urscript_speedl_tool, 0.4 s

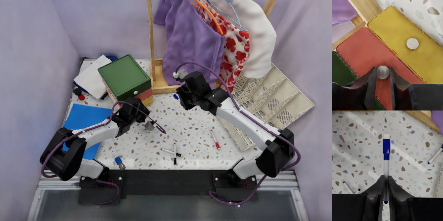R 74 758 469, -41 72 56, 82 1 58, 8. L -139 852 524, 30 62 73, -56 73 -39, 22. Camera 968, 0 87 49, 100 0 0

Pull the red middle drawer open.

speedl(in_tool([0.000, 0.000, 0.000, 0.00, 0.00, 0.00]), a=5) # right
rq_move(255) # right
speedl(in_tool([0.118, 0.004, -0.058, -0.01, 0.17, 0.00]), a=5) # left
rq_move(255) # left
